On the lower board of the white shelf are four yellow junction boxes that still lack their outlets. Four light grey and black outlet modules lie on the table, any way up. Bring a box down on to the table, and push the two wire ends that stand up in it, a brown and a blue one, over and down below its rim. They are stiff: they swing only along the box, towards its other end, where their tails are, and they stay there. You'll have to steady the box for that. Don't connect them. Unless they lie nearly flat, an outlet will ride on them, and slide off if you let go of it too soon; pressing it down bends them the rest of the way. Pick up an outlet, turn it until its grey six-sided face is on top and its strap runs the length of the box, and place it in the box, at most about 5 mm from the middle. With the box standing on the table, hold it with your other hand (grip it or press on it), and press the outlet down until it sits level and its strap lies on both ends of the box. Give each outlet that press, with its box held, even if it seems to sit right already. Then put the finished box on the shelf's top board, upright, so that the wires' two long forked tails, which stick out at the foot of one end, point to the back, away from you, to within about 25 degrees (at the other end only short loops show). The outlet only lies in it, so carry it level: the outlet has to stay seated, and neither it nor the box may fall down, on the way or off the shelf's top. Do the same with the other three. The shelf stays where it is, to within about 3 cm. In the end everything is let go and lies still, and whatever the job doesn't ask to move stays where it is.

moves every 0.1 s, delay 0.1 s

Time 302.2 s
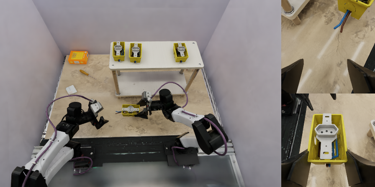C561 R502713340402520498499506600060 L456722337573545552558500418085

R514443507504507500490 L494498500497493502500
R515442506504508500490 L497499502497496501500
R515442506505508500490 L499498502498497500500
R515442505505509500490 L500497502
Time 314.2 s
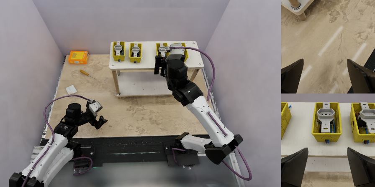C561 R537650377494520598600499507077 L454721336568547556564500423086

hold
hold
hold
hold
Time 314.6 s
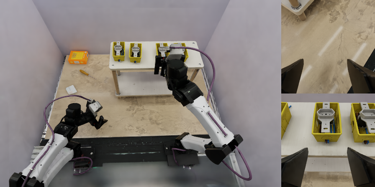C561 R537650377494520598600499507077 L454721336568547556564500423086

done
